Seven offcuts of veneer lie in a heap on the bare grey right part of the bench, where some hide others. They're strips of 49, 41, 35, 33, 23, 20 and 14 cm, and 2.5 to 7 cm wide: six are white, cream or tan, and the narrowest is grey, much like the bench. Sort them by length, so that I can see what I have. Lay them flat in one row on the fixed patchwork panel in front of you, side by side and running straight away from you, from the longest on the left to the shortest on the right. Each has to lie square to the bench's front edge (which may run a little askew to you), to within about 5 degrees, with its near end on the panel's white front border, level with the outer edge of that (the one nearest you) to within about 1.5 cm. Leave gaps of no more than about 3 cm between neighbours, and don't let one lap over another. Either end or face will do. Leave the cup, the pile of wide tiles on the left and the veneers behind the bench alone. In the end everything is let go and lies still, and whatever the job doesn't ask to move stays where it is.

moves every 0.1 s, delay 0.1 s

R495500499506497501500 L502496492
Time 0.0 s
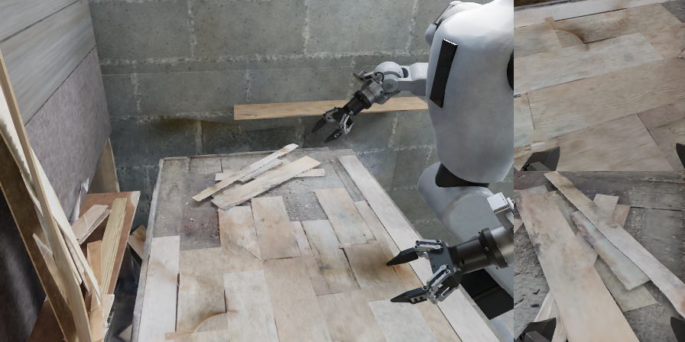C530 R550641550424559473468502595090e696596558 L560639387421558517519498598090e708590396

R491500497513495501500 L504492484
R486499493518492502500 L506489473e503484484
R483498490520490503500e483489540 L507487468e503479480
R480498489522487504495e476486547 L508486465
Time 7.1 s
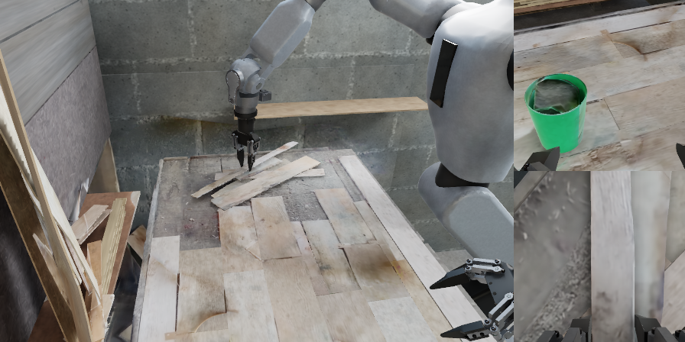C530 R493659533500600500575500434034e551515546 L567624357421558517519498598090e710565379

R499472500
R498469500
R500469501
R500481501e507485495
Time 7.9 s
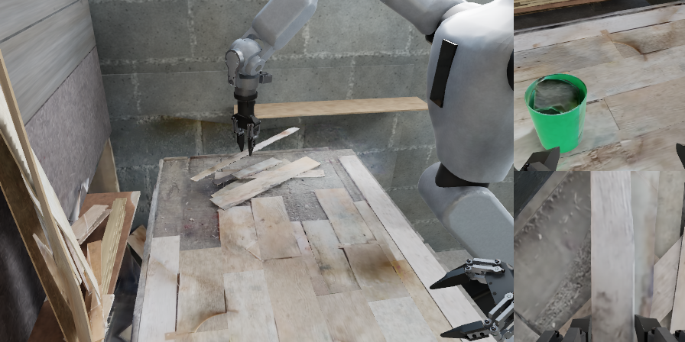C530 R493646533500600500575500434034e556506545 L567624357421558517519498598090e710565379

hold
R503499490
R506499481
R513499461498502499490
R518499448496504498490
R523500436494505497490
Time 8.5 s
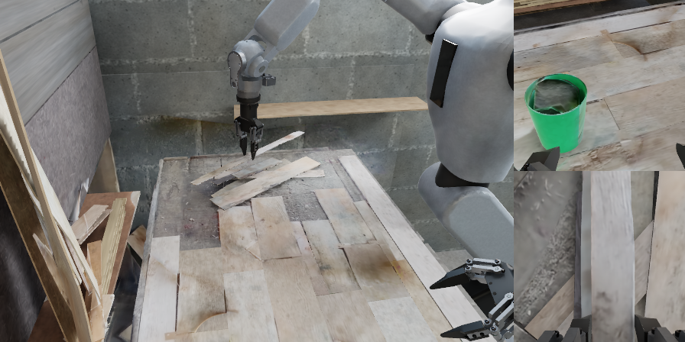C530 R496646523501600498572498431034e556505542 L567624357421558517519498598090e710565379

R524500432494507497490
R525500430493508496490
R526499430492508496490
R525500432492509496490e495507494
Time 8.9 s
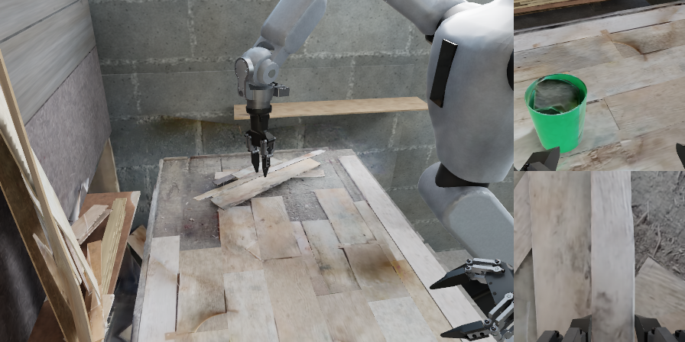C530 R505646496505599488563488424034e555504535 L567624357421558517519498598090e710565379

R526500432492509495490e493512499
R527500430490510494490
R527500430490510495490
R527501431491510495490e489522500
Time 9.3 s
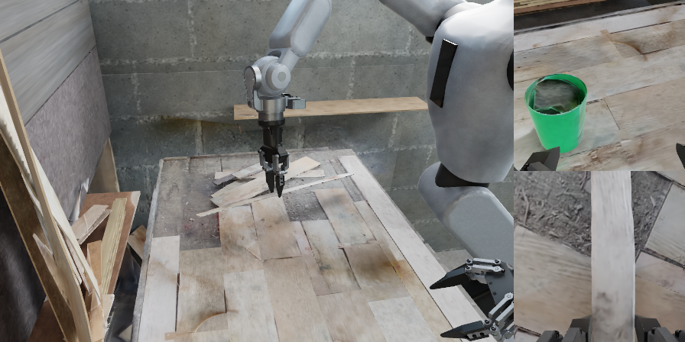C530 R515645468508596475549474417034e552508532 L567624357421558517519498598090e710565379

R527501431491510495490e485531508
R528500428489511494490
R528499428490510494490
R527500431491509495490e485539496
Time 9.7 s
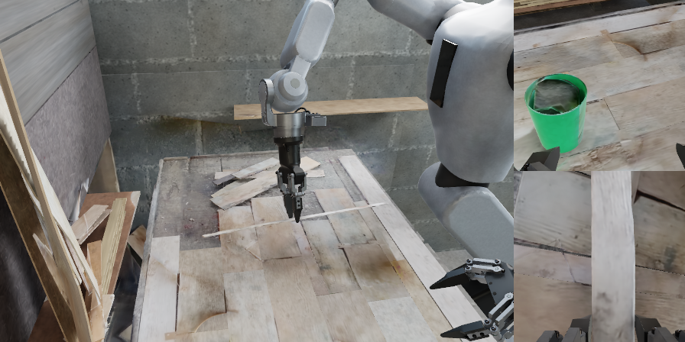C530 R524645441509592461533460414034e548517530 L567624357421558517519498598090e710565379

R525500431491509496490e483550501
R528499428490510495490
R528499428492508495490
R525506436494506496490e492552478
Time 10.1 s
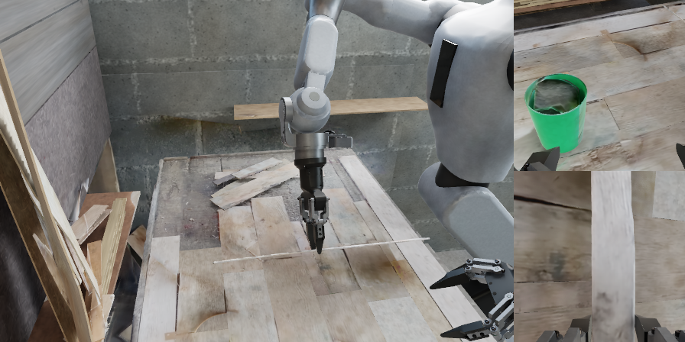C530 R534645413508586449518449416034e543533525 L567624357421558517519498598090e710565379

R519513443495506497490e493576489
R516522460495505496490
R511526475496503497490
R502523491498502499490
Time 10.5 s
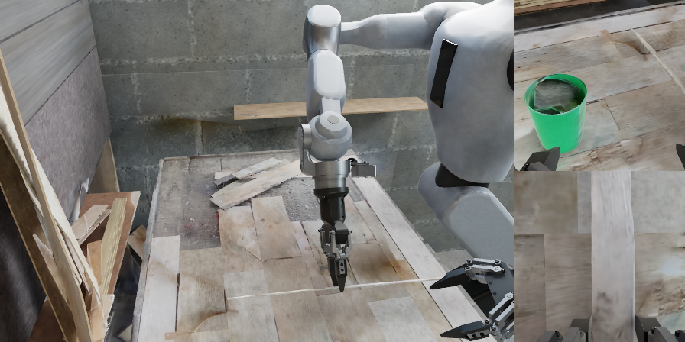C530 R541652394507582444512443418034e542554519 L567624357421558517519498598090e710565379

R502515496
R499506498e502516503
R500502499e502512503
hold
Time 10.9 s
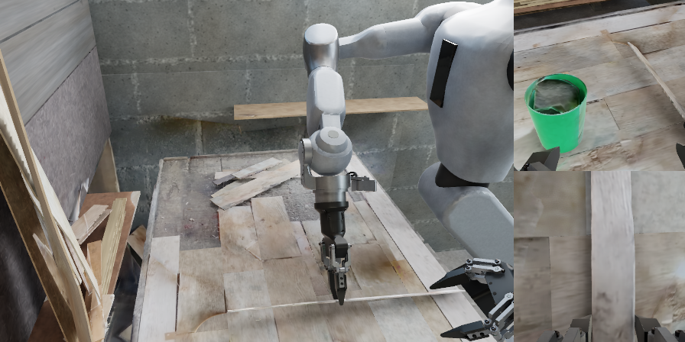C530 R541658393506582443511442419034e543564519 L567624357421558517519498598090e710565379

hold
hold
hold
R500500500500500500514
R500500500500500500507
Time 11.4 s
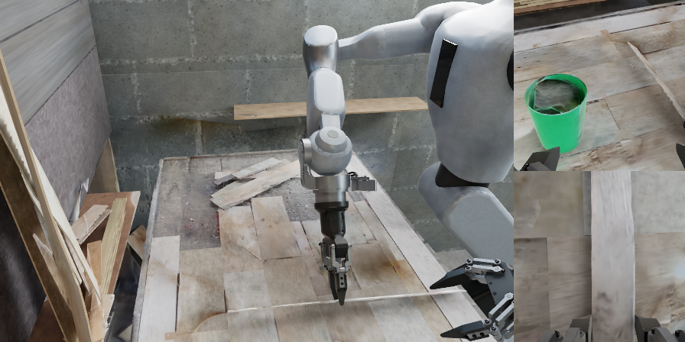C530 R541658393506582442510442419035e543565520 L567624357421558517519498598090e710565379

R500500500500500500505
hold
hold
hold
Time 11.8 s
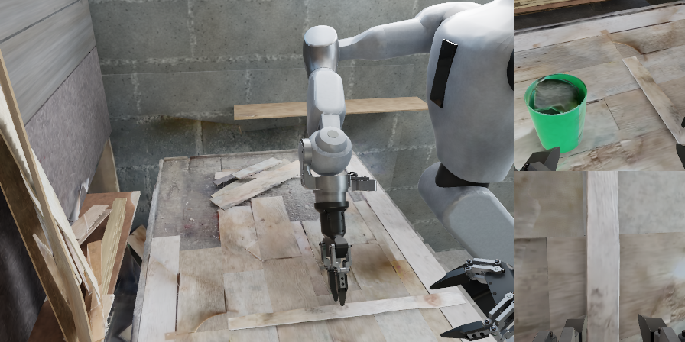C530 R541658393506581442510442419041e543565520 L567624357421558517519498598090e710565379

R499492506
R499484512
R491477531502498501500
R487476546504496502500e500492542
R478482560506494503510e503494549
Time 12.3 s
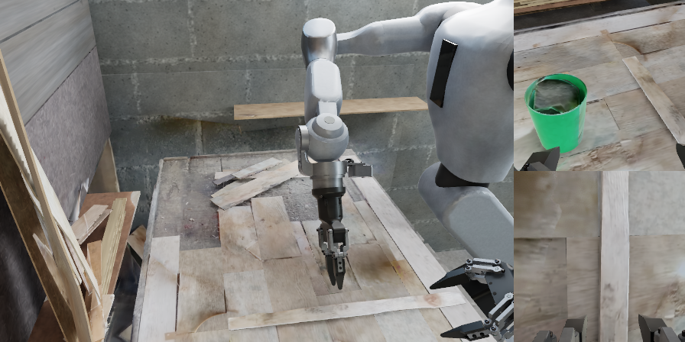C530 R539652402507583445512444418041e542561528 L567624357421558517519498598090e710565379

R480489563506492503510
R475495567509491504516
R474497568510490505511
R473498569511489506517e508489533
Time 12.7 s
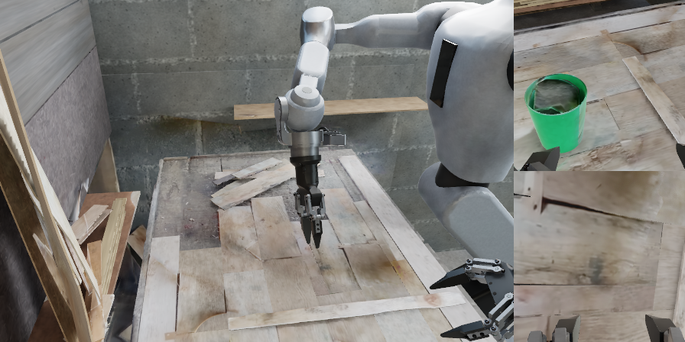C530 R530648428509589455525454415055e544556545 L567624357421558517519498598090e710565379

R473499570512489506512e509491531
R474498566511489505517
R473498567511489506512
R472498570511489506512
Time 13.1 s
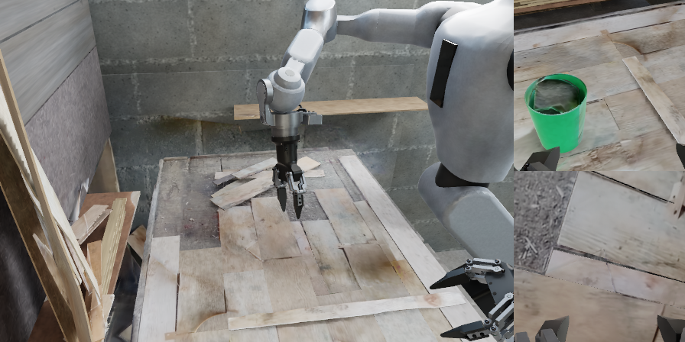C530 R520648457508596472543471414073e547548555 L567624357421558517519498598090e710565379

R473498570511489505507e509388469
R467497583515489507500e514397460
R463498590515491507500e516433472
R470502577512493505500
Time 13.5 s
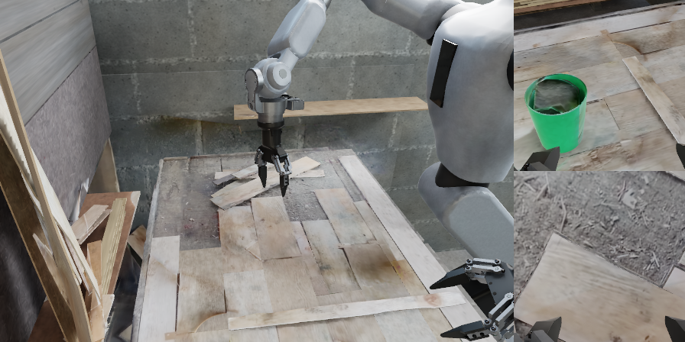C530 R510648483505599487558486420082e550519549 L567624357421558517519498598090e710565379

R475507565509494504500
R484515545505496503500
R489522530503498502500
R497522512e494502481
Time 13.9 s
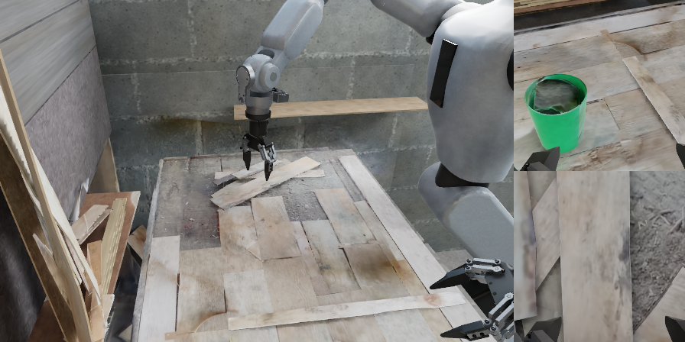C530 R501651506500600498565499424082e553514549 L567624357421558517519498598090e710565379

R499517505501499500500e494497474
R498506503
R498501503
hold
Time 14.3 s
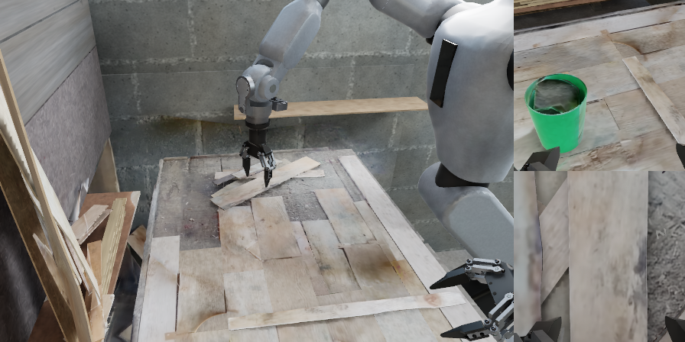C530 R501657508500600499567500425082e551515543 L567624357421558517519498598090e710565379

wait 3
R499501501
R498503501
R499505501
R500507501e498500489
R501507501e498499487
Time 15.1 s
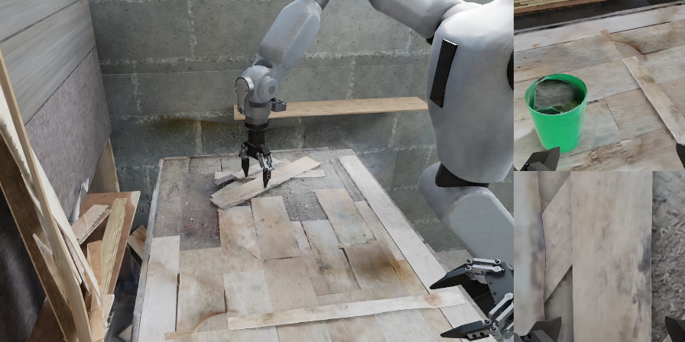C530 R500658508499600499566500425082e550515543 L567624357421558517519498598090e710565379

R500506502
R499505502
R501507500
R501505500
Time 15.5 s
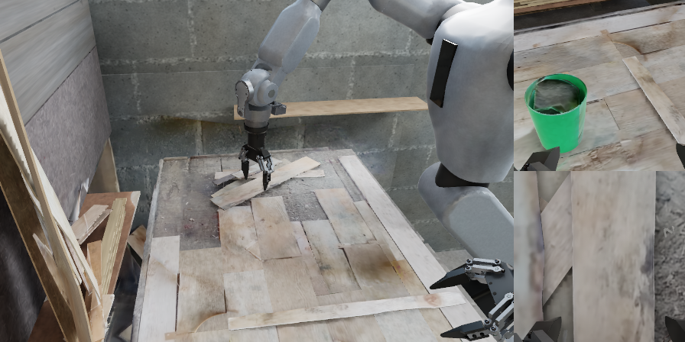C530 R500661508499600499567500425082e550516540 L567624357421558517519498598090e710565379

R501505500
R500506501
R501505501
R500505501
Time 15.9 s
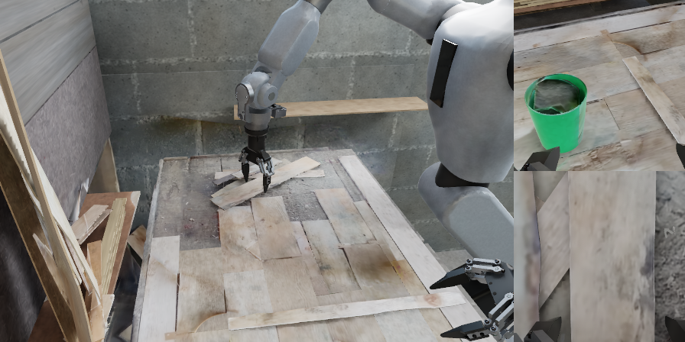C530 R500662508500600499567500425082e549517540 L567624357421558517519498598090e710565379

R500506500
R501505501
R501505501
R500500500
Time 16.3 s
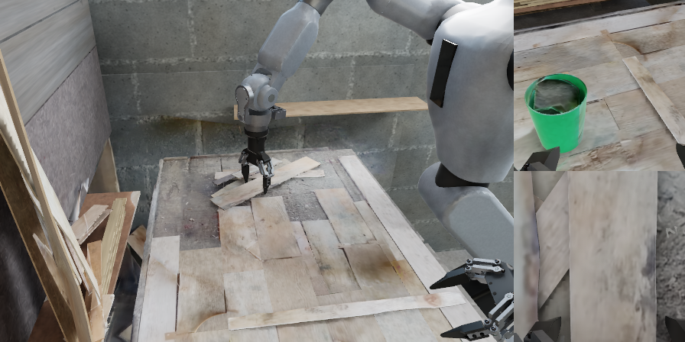C530 R500663508500600499567500425082e549518539 L567624357421558517519498598090e710565379

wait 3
R500499500500500500495
R500498500500500500495
R500498500500500500472
R501499500500500500474
R501500499500500500481
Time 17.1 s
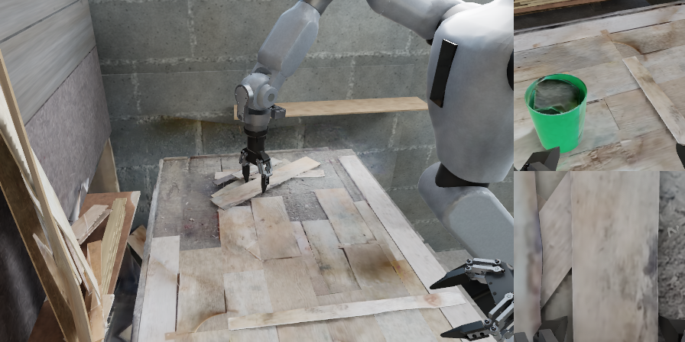C530 R500663508499600500567500425069e549517539 L567624357421558517519498598090e710565379

R502501499499500499488
R502500499499500499488
R502501499500500500488
R502497500
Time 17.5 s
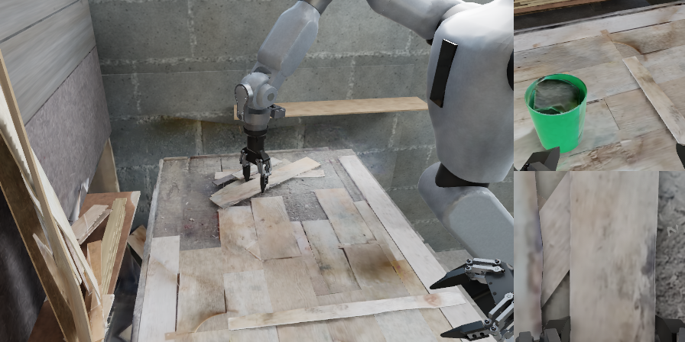C530 R500663508499600499566500425066e549517540 L567624357421558517519498598090e710565379

R502492500
R500481500
R496471501
R495467500
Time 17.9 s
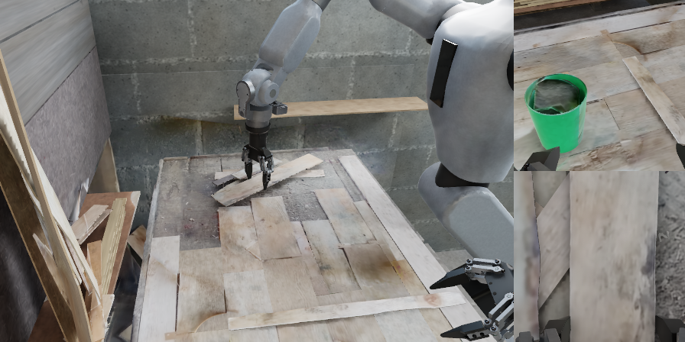C530 R501658508500600500567500425066e550514540 L567624357421558517519498598090e710565379

R496467500
R497480500
R497492500e503493496
R499498500e501497495
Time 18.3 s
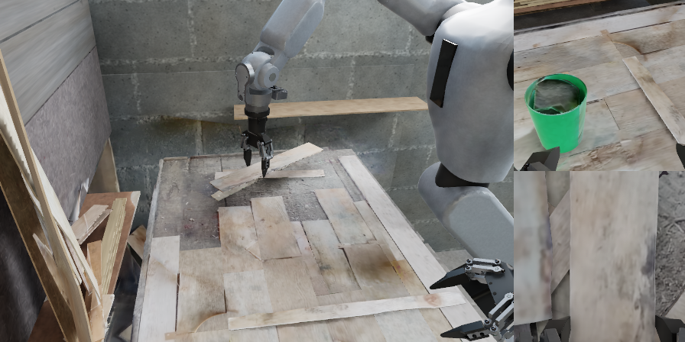C530 R501649508500600499567500425066e554508541 L567624357421558517519498598090e710565379

R497497502
R497498502
R497498502
R497498501
R498499501
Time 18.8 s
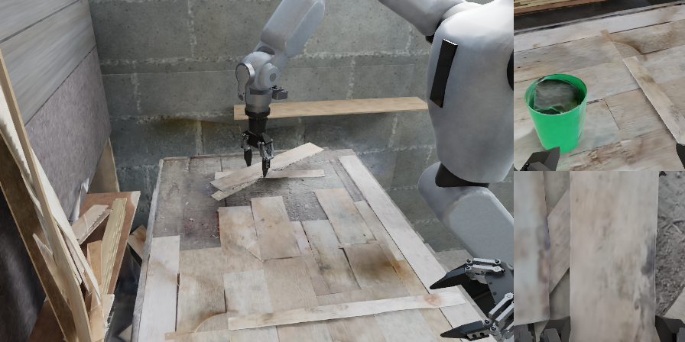C530 R501649508500600499567500425066e554507540 L567624357421558517519498598090e710565379

hold
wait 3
R503500491
R507500482
R516499461498502499490
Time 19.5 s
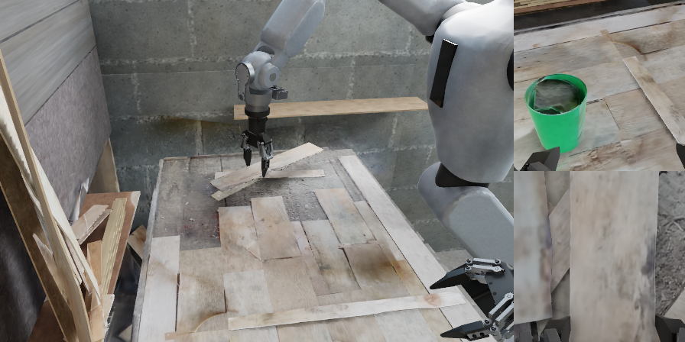C530 R501649506499600500566500425066e554507538 L567624357421558517519498598090e710565379

R522499448496505498490
R526499436495507497490
R528500434494509497490e494509488
R529500431493510497490e492514496
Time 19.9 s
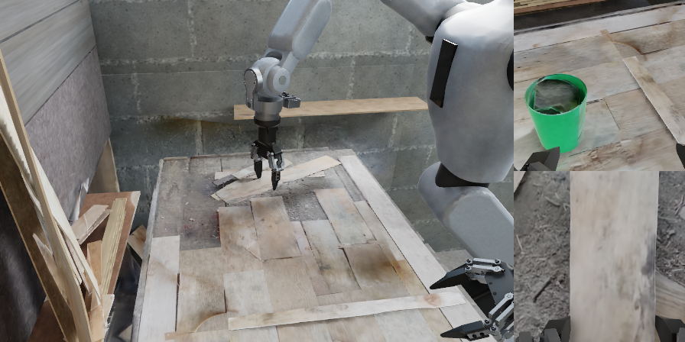C530 R509648486501600495558495419066e553506530 L567624357421558517519498598090e710565379

R532501430492511495490
R531500429492511495490
R529500431492512496490e487526496
R529501432493512496490e484536504
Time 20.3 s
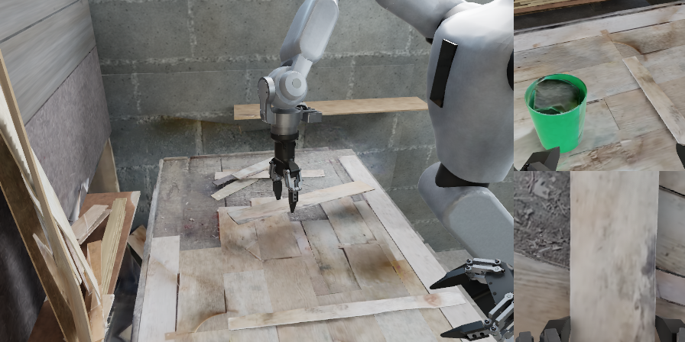C530 R520648459504599484543484411066e551511525 L567624357421558517519498598090e710565379

R533500428491512494490
R532499427491511495490
R529500431493511497490e488541487
R527505437494509497490e485557493
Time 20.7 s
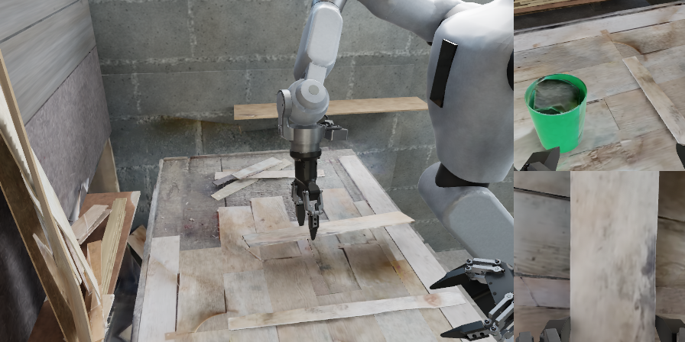C530 R530648432505596473525473407066e546523521 L567624357421558517519498598090e710565379

R530507438493507495490
R520515456496505497490
R516521468496503497490e497574499
R509520485498502498490
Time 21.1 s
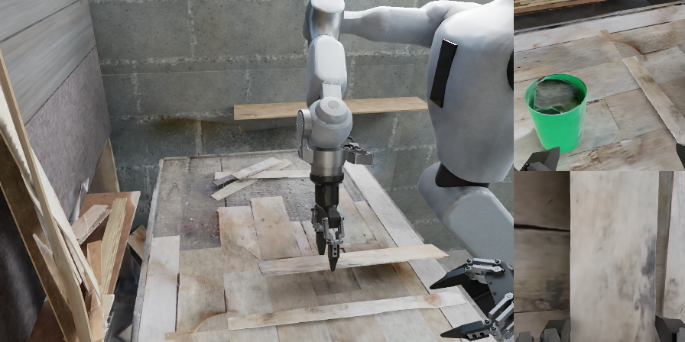C530 R538653412504595468517467407066e542546519 L567624357421558517519498598090e710565379

R506515493498501498490
R500506497e501515501
R502503499e501512502
R503500498
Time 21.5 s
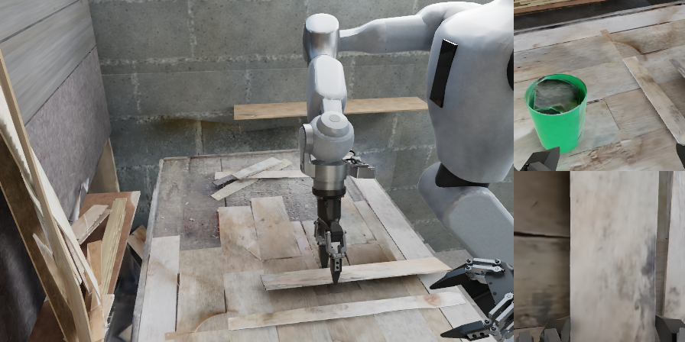C530 R540658410505594466515466407066e542558519 L567624357421558517519498598090e710565379

R501499498
R502500499
R502500499
hold
hold
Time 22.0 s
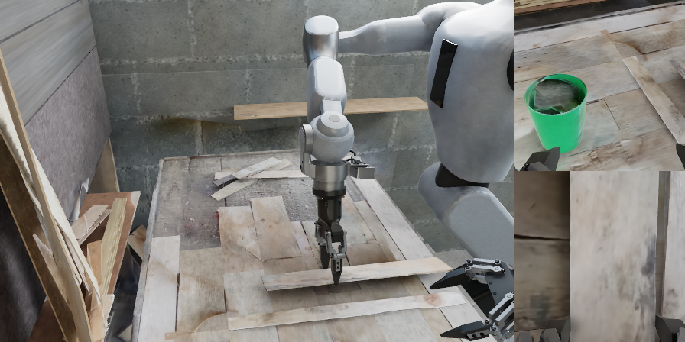C530 R540658410505594466515465407066e542560520 L567624357421558517519498598090e710565379

hold
R500500500500500500514
R500500500500500500508
R500500500500500500506
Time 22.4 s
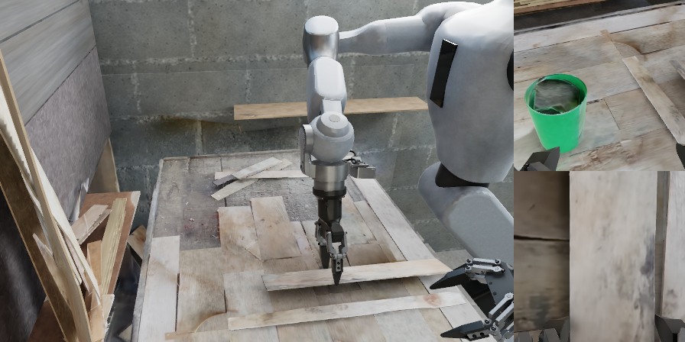C530 R540658410505594466515465407070e542560520 L567624357421558517519498598090e710565379

hold
hold
hold
R499490504
R499481508
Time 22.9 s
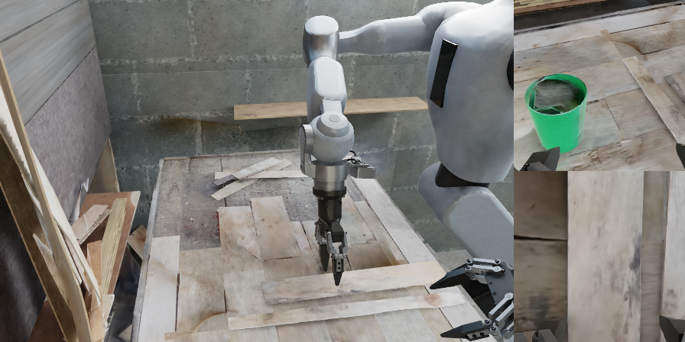C530 R540658410506594466515465407074e542559521 L567624357421558517519498598090e710565379

R492474526501499501500
R489474544502497501500e501495544
R483482561503494502500e504501556
R485491565503493501500
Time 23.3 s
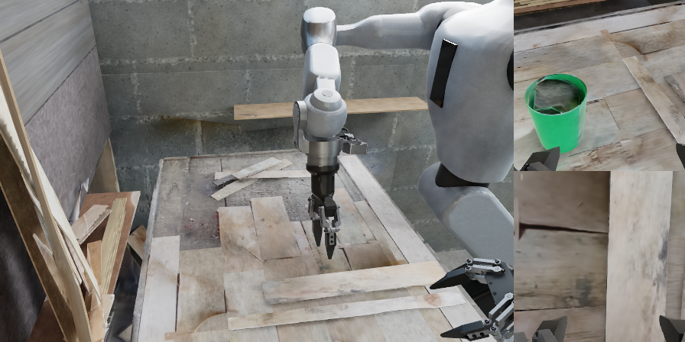C530 R536649423505595468518468407074e542555533 L567624357421558517519498598090e710565379

R485497570504492502494
R482498571505491503494
R483499571506490503493e516498548
R482500571506490503500e518500546
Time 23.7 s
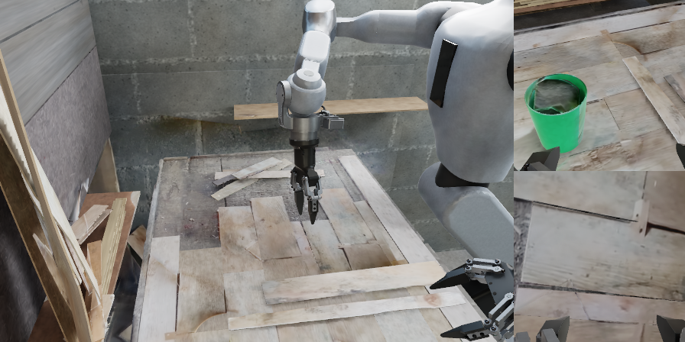C530 R530647452506597475531474408069e546552554 L567624357421558517519498598090e710565379

R483500569505490502495
R483499570505489502500
R482499571506489503495
R480499575508489504500
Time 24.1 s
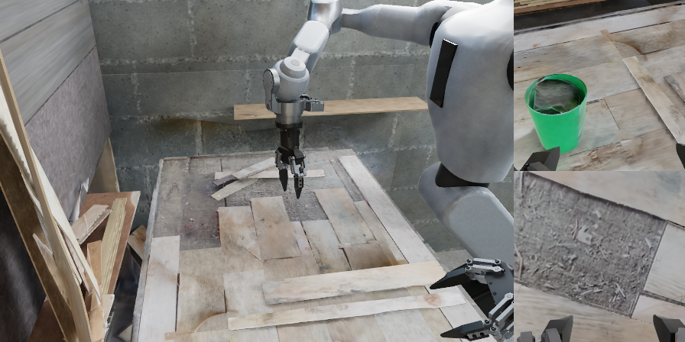C530 R523648479507598482546481414064e554544568 L567624357421558517519498598090e710565379

R478498584509489504500e517407478
R477499587509491504500e519440488
R478499582508492504500
R480499576506492503500
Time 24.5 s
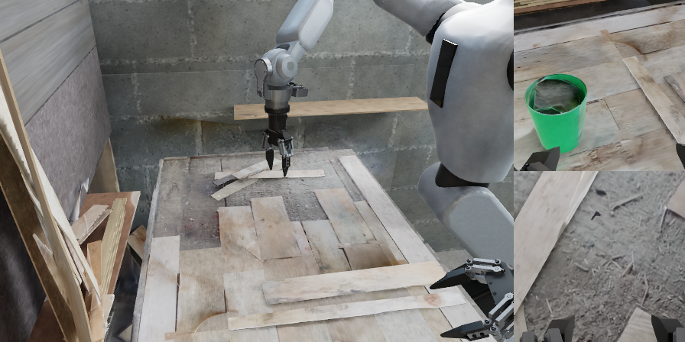C530 R515647509503600492561492421062e560514565 L567624357421558517519498598090e710565379

R482502570504494502500e513492513
R482505566504495502500e509494507
R486513550504497501500
R490520536503498501500
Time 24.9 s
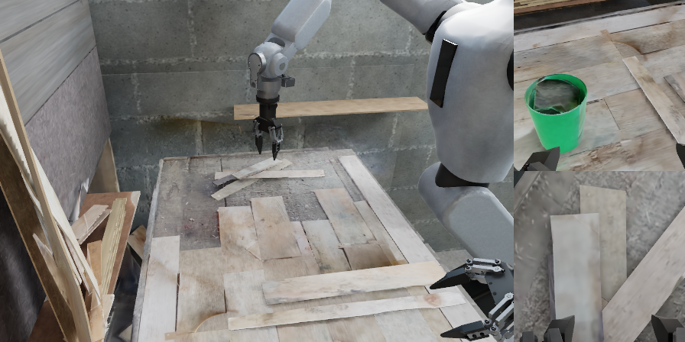C530 R508649535501600498569498428062e564511569 L567624357421558517519498598090e710565379

R496520516
R500516507e489497480
R499508501e491492479
R500501505
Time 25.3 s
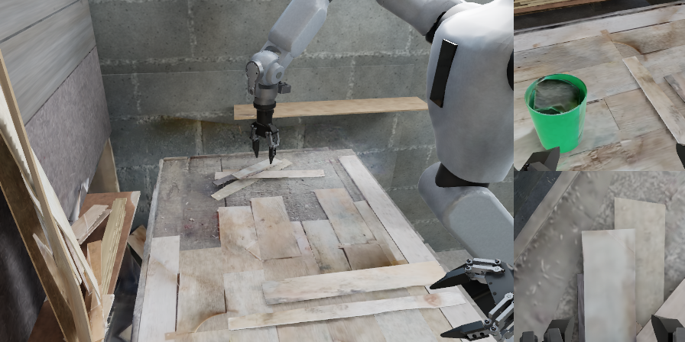C530 R507656540501600499570499429062e561513567 L567624357421558517519498598090e710565379

R498498503
R498498501
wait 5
R500502500
R501505499
R501506499500499500500e494495483
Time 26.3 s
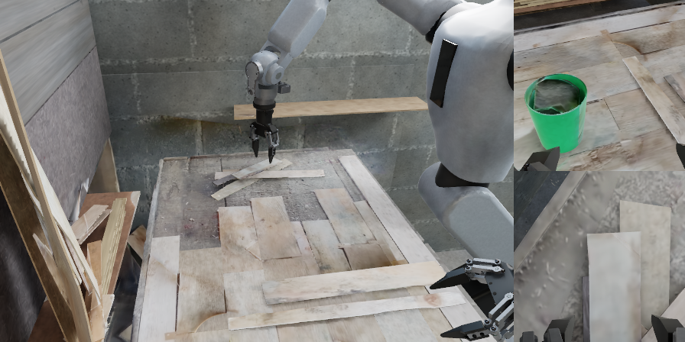C530 R507656541500600500570500429062e560512564 L567624357421558517519498598090e710565379

R502507500e492494478
R501505503
R501506503
R500507500
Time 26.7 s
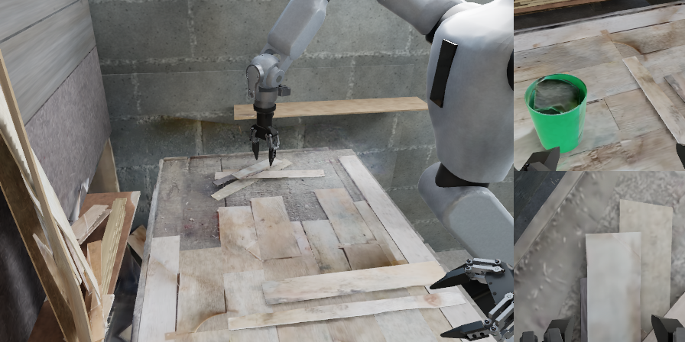C530 R507659541500600500571500429062e558510559 L567624357421558517519498598090e710565379

R501508501e494500485
R500505500e494497483
R502505503
R501505502
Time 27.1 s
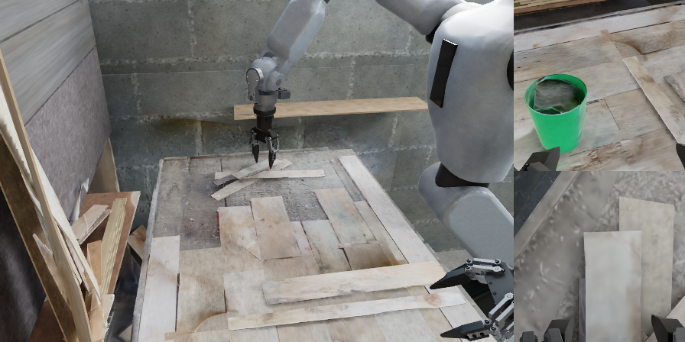C530 R507661541500600500571500429062e556511555 L567624357421558517519498598090e710565379

R501505501
R501505500e496501491
R500506500e495502490
R502506501
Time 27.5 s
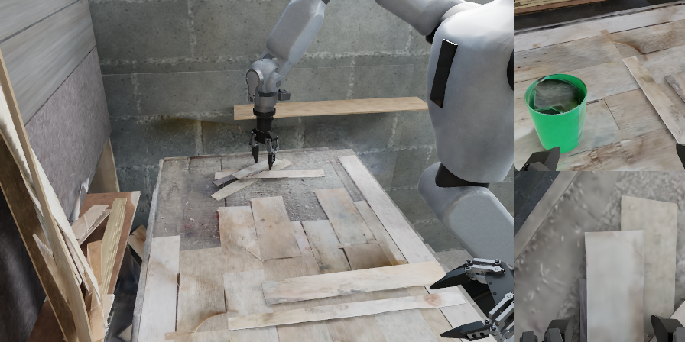C530 R507662541500600499571500429062e556511553 L567624357421558517519498598090e710565379

R502506502
R500500500
hold
hold
hold
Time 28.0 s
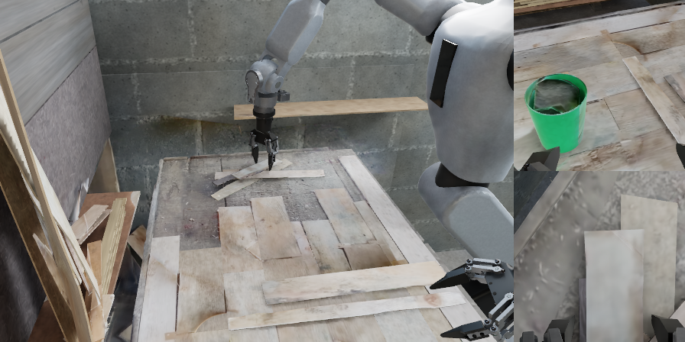C530 R506662541500600500571500429062e555511552 L567624357421558517519498598090e710565379

R500500500500500500494
R500500500500500500494
R500500500500500500471
R499500501500500501473
R497500503501500501480
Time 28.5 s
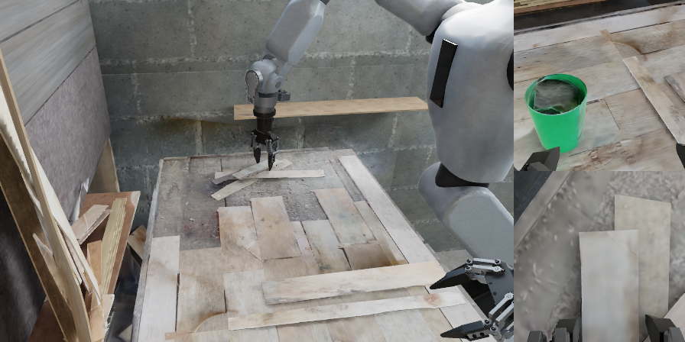C530 R508662540501600499571498429048e555511552 L567624357421558517519498598090e710565379

R495500505501500502488
R495500506501500502488
R495501505501500502488
R495497505
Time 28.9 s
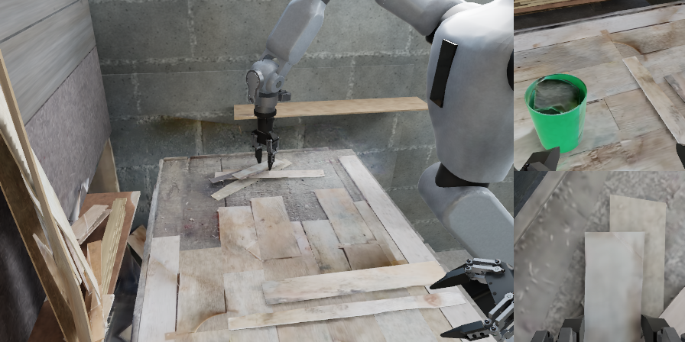C530 R508662539501600498571498429045e555511552 L567624357421558517519498598090e710565379

R496493505
R497482504
R500473501
R500469501e513477495
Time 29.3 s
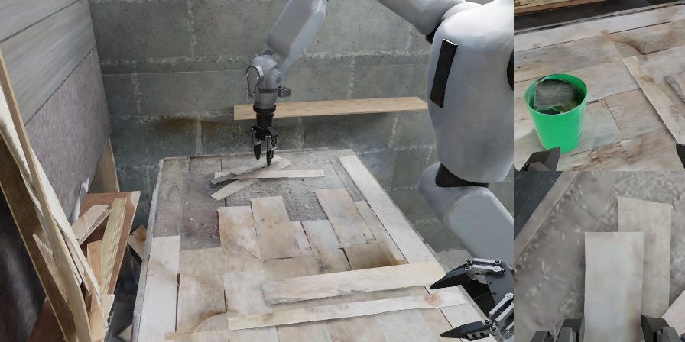C530 R506657541500600499571500429045e557508552 L567624357421558517519498598090e710565379

R501470500e513478494
R501482500
R501494500
R503500501
